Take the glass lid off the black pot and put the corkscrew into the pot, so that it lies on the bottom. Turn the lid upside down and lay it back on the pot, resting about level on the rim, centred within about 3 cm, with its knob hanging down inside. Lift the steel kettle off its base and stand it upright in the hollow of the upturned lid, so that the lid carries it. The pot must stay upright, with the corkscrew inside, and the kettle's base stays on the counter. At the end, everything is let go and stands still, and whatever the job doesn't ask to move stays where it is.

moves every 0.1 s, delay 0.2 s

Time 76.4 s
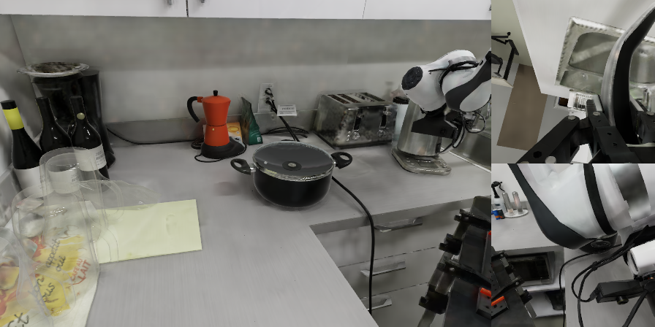C528 R691587479582551525461519590026e648463386

R498459498504503496490
R499460498504503496490
R499460499504503497490
R499460499504503497490
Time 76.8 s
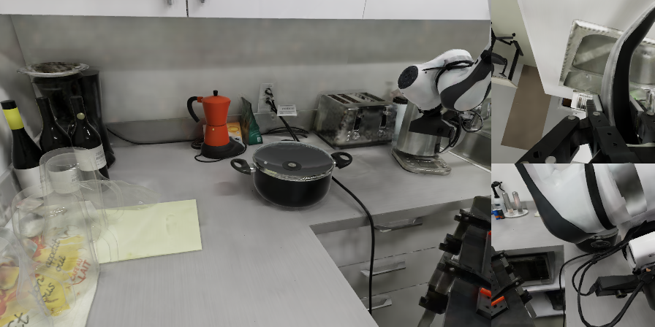C528 R689586478583551523462520590027e647463386

R498463499504502497490
R497469500504501498490
R498478499
R499488498
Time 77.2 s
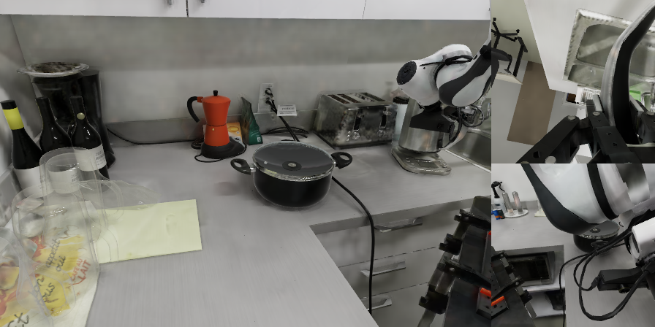C528 R689580478585549522465519592027e647461384

R501496497
R502502498
R501504500
R501504502
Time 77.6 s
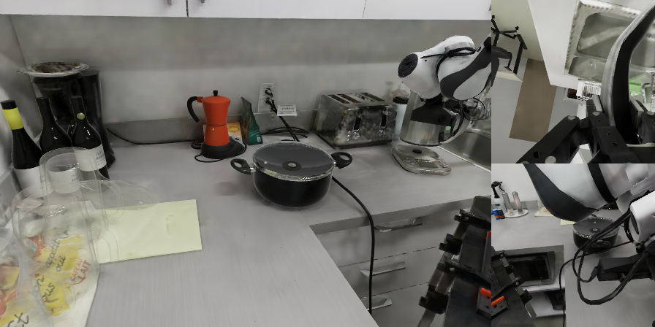C528 R689575478585548523465518592027e647458381

R501502504
R501502504
R501502504
R501502504
R501502504
R501502504
R499501504
R498500503
R490495498
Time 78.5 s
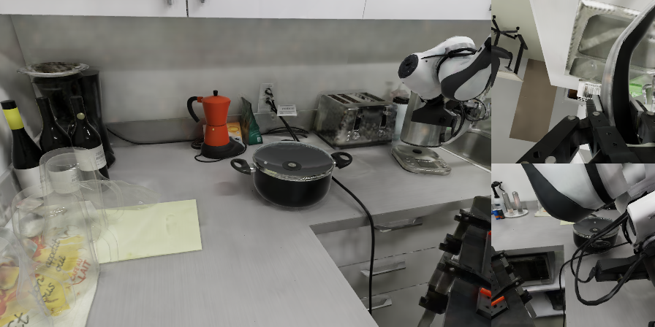C528 R689576477585548523465518592027e647458381

R482490493
R466482485
R453473477
R439464469500498500490
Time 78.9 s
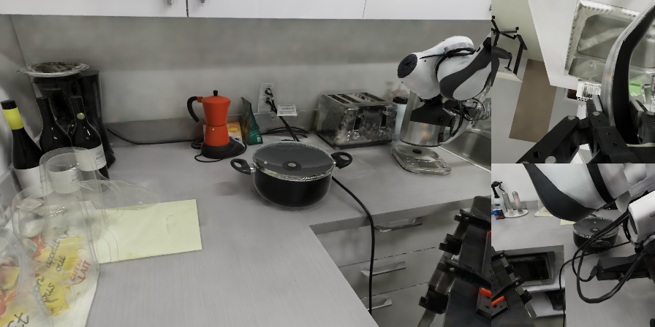C528 R687575477585548523465518592027e646458380

R433459462500497500490
R432456457499495500490
R434455454499494500490
R438457454499492500490
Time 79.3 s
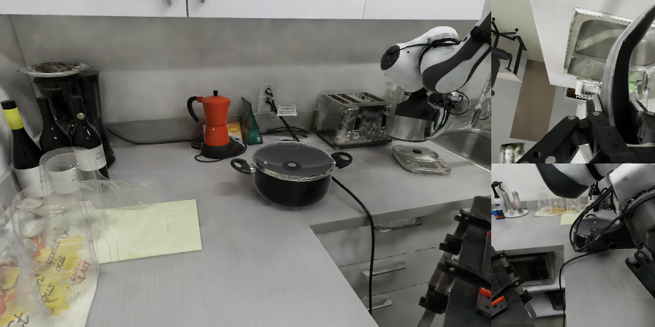C528 R670568473584548524464516592027e642454375

R441459455499491500490
R443464457499490499490
R444468458499490499490
R444475460499490499490
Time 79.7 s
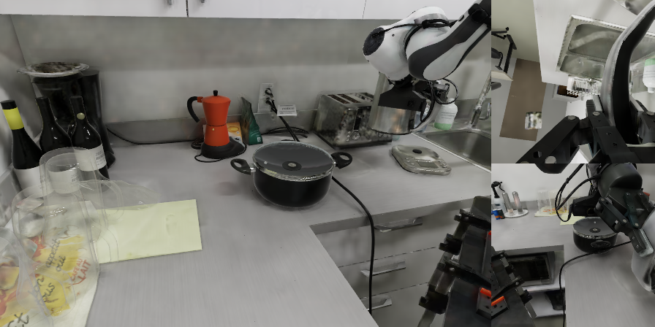C528 R648558463582549531458515589027e638448363

R443480461499490499490
R443486463500490499490
R442490464500490500490
R442492465501490500490
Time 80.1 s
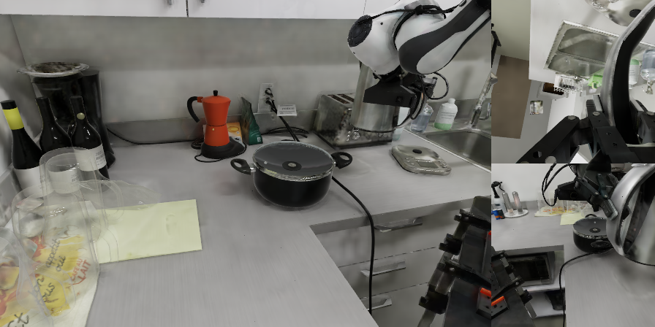C528 R629553453578549539449514585027e636445355

R442493466502490500490
R442493467502490500490
R441493468502491500490
R439494469502491500490
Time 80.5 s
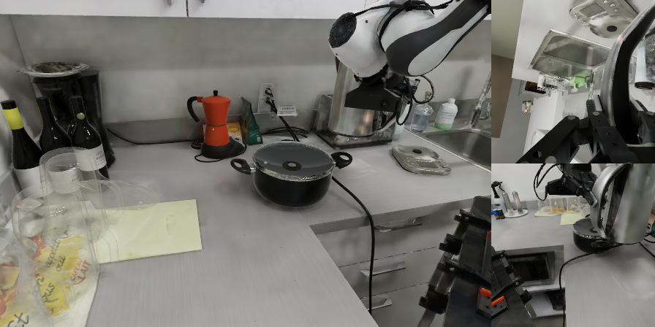C528 R610553444573550547440514578027e633445351

R437495471502492500490
R435498473502492500490
R435502474502492500490
R439505476501493500490
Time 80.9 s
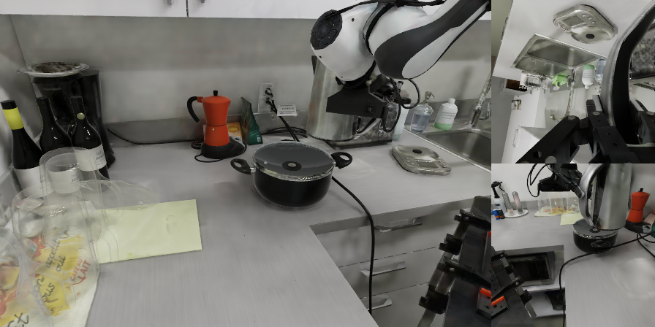C528 R592552435566550556431512571027e629445349

R444506478501494500490
R455506483501496499490
R465505488
R477503493
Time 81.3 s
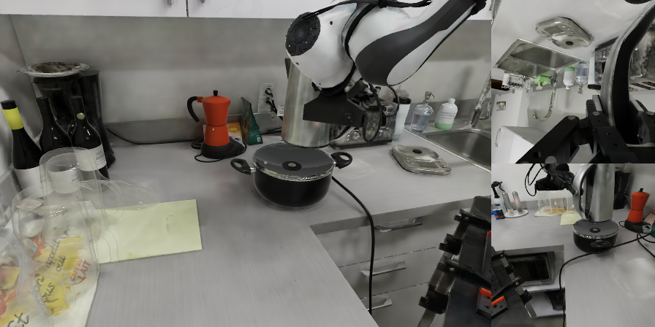C528 R574554427560550562425511565027e623448350

R486502497
R492499498
R495497498
R496496498
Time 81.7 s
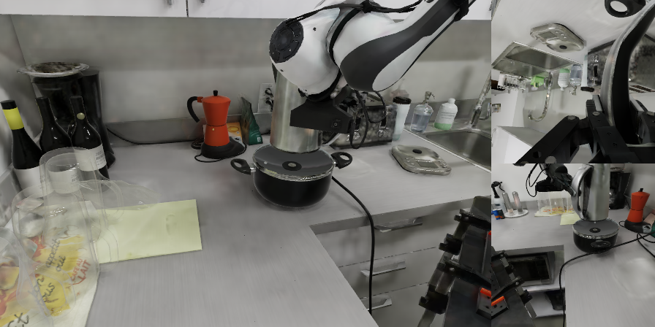C528 R568556425560550563424511564027e619450352

R497496497
R497496497
R497497497
R497498498
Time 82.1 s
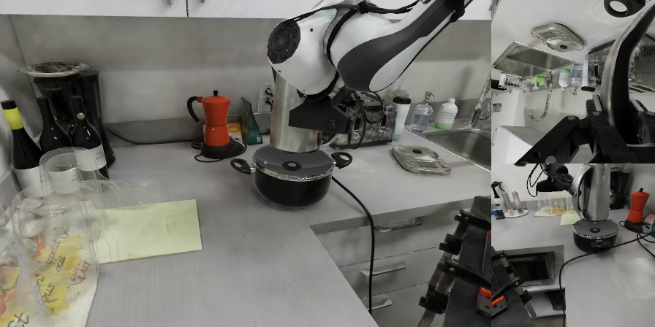C528 R568556425560549562424511564027e618451353

R498499499
hold
hold
hold
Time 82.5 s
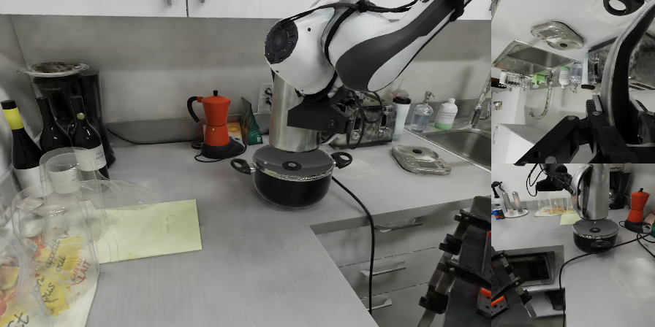C528 R567555425561549563424511564027e617451353

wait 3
R502511500
R502521500
R502521500
R502525501
R501524502
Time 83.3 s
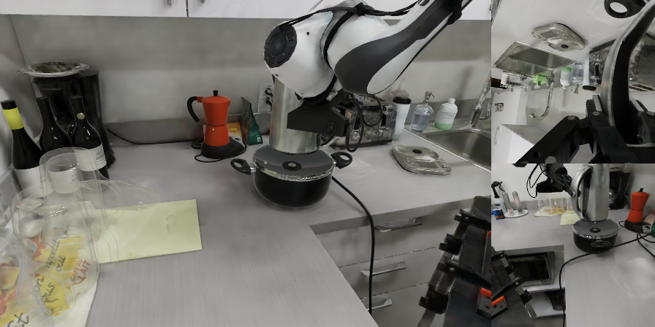C528 R567557424561549562425511565027e616452354

R500522503
R499516504500497501490
R498515504500497502490
R498513504500497502490
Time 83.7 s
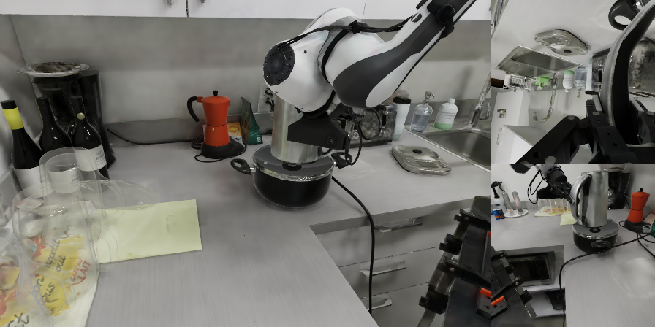C528 R568563423563548562426512566027e614454356

R498513504500497502490
R499511504500497502490
R499512504500498502490
R499512504
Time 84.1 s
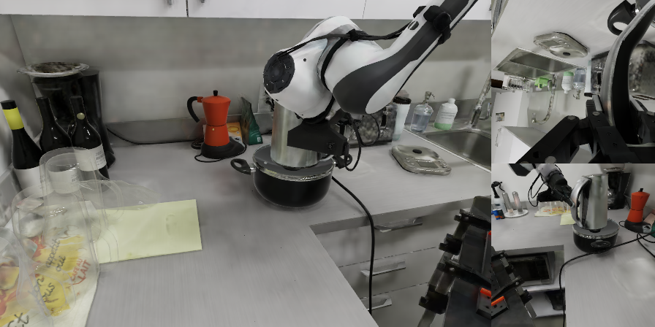C528 R568566424562548562425512566027e613455357

R499513503
R498512503500497502490
R497510503500497502490
R497507503500497501490
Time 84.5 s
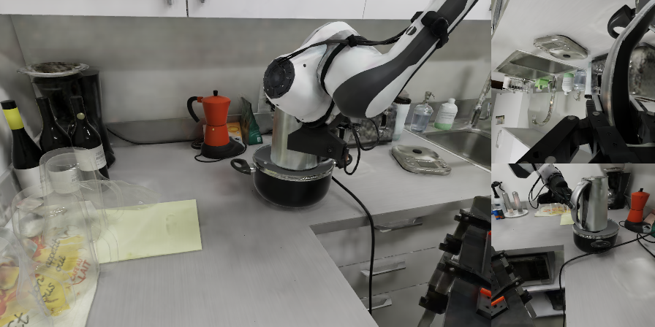C528 R568569424562548562426512566027e612456358

R498505503
R498504503
R498503503
R499503502
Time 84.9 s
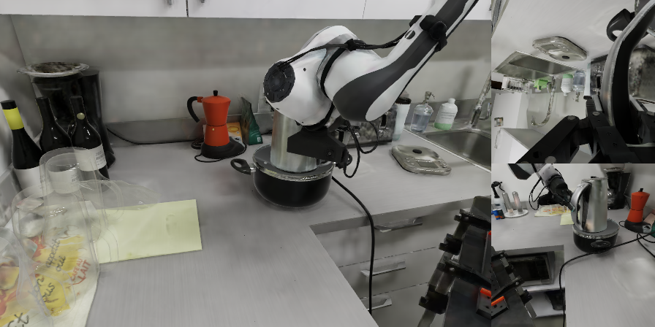C528 R568570424562548562425512565027e612457359

R500502501
hold
R502501499
R502500499
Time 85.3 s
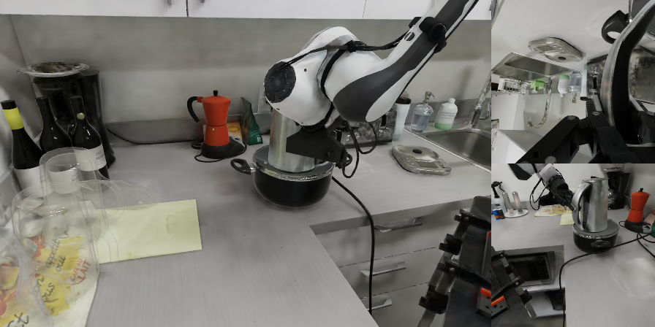C528 R567571425560549563424511564027e611457358

R502500499
R502500499
R502500499
R502500499
R502500499
R502500499
R501500499499500500525
R501500499499500500525
R501499499499500500525
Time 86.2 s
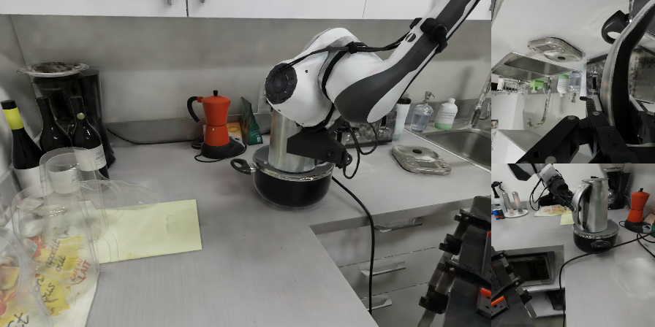C528 R567571425560548564424511564027e612456358

R502504497498500499517
R504511495497500498507
R503515495496500498500
R501514497497501499500
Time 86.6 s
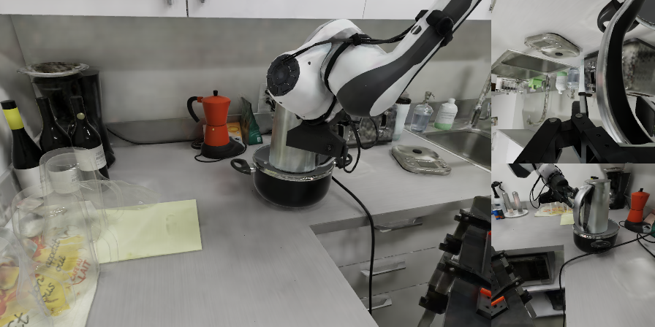C528 R567567426559548565424507564052e613455357

R498512498497501499500
R497509499
R496506500
R495503501
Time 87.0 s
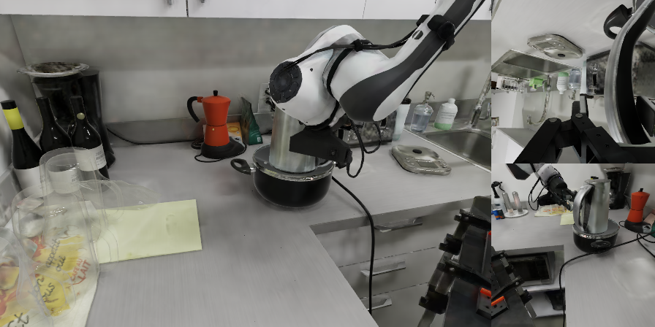C528 R569570424560547565423510564052e612455357

R496500502
R491493494
R485487485
R479481477
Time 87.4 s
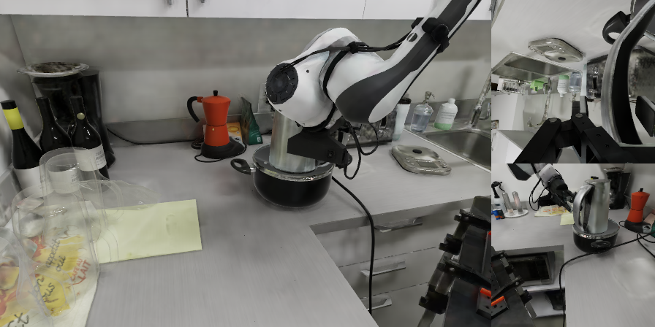C528 R567571424560549563424511564052e611456358

R476475471
R473466465502500498519
R470460461502500498519
R468455459502500498532
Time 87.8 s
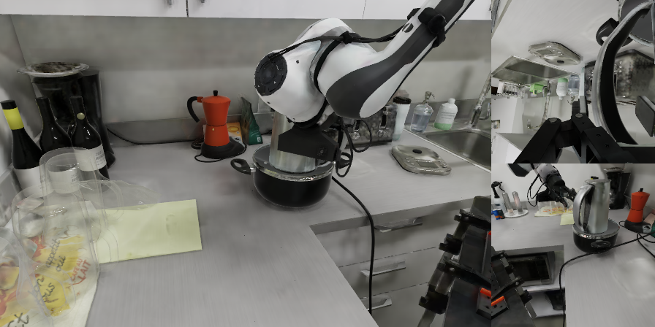C528 R562568420559551563424510564052e610456356

R467452458501501498523
R480463471501501498514
R491476484
R502487495502501498500
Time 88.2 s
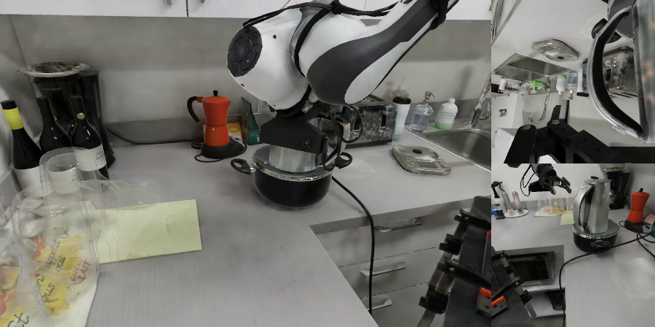C528 R549557407558551563423510563086e608456351

R507492500502502498500
R508493501502502498500
R508493501502502498500
R506494500
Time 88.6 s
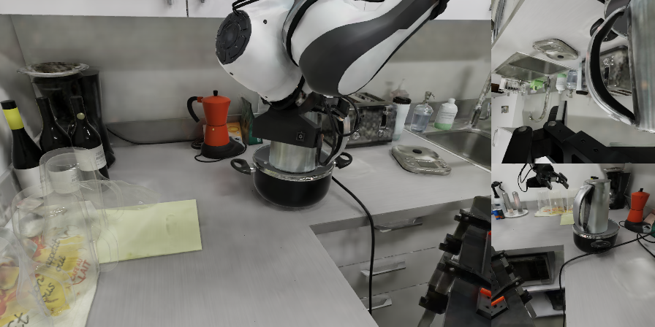C528 R546554404558551563423510563088e607456350

R503495500
R501497499
R500498499
hold
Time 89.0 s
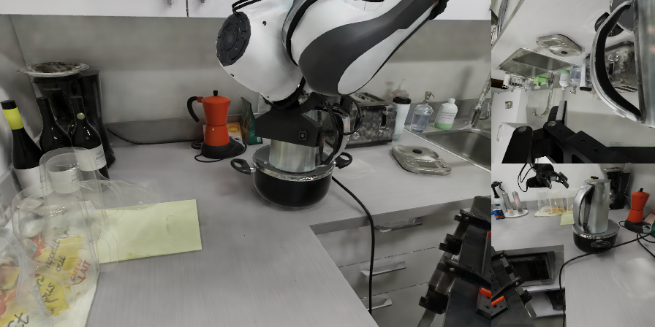C528 R548553404560549563424511564088e607456350

hold
hold
hold
hold
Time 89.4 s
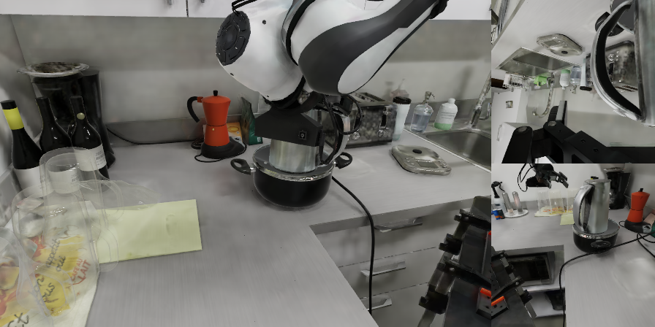C528 R548553404560549563424511564088e607456350

hold
hold
hold
hold
hold
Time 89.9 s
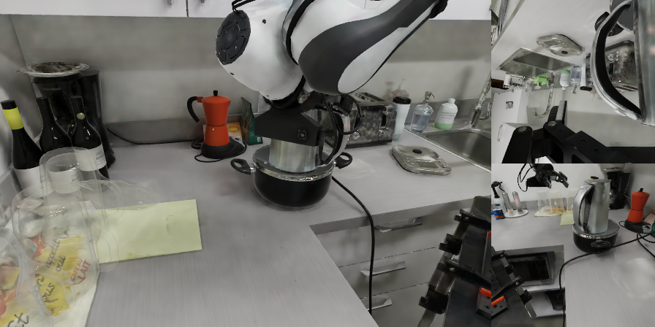C528 R548552404560549563424511564088e607456350

hold
hold
hold
hold
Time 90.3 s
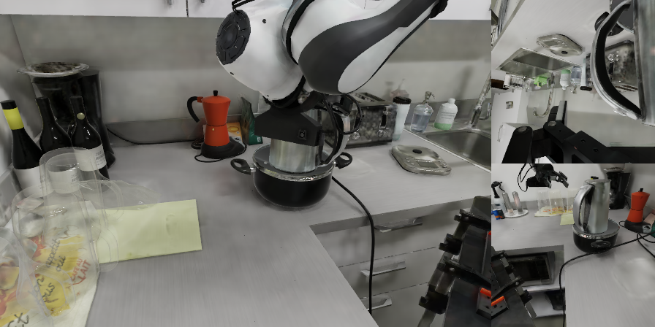C528 R548552404560549563424510564088e607456350

done
